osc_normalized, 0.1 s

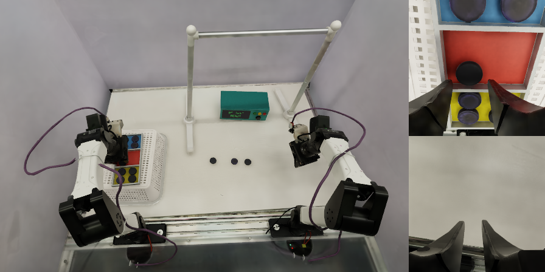R 233 -350 98, 23 7 -97, 27 -96 0, 22. L 263 379 141, 32 4 -95, 11 -99 0, 40. Camera -112 48 926, 52 -1 -86, -4 -100 -1

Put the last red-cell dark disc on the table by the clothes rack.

[0.000, 0.000, 0.000, 0.000, 0.000, 0.000, 0.52, 0.003, -0.001, 0.004, -0.004, -0.005, -0.003, 0.09]
